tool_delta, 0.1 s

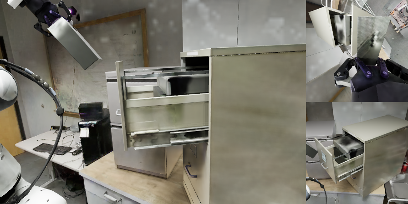R -315 -103 765, 57 77 27, -77 62 -16, 56. Camera 750, -1 23 97, 100 6 0

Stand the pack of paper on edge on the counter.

R481523532497497496460
